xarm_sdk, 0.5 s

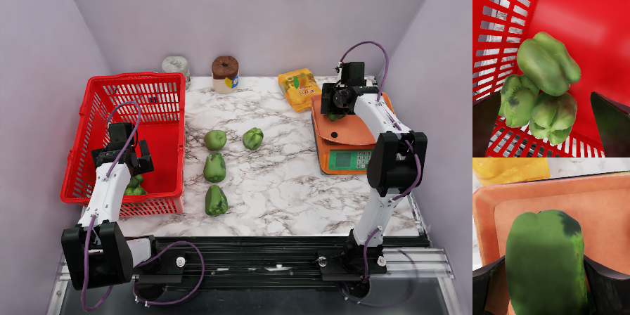R 500 -302 131, 62 -4 -78, -4 -100 1, 66. L 258 396 124, 44 39 -81, 40 -89 -22, 103. Camera -159 45 959, 49 0 -87, 0 -100 0
right.set_servo_cartesian([499.7, -301.8, 130.5, 179.1, -38.6, -1.8])
right.set_gripper_position(542)
left.set_servo_cartesian([258.2, 396.2, 124.1, -164.8, -33.0, 15.5])
left.set_gripper_position(844)

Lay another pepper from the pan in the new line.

right.set_servo_cartesian([470.1, -254.4, 206.8, 178.7, -38.1, -2.5])
right.set_gripper_position(208)
left.set_servo_cartesian([258.3, 396.1, 124.2, -164.8, -33.1, 15.6])
left.set_gripper_position(846)
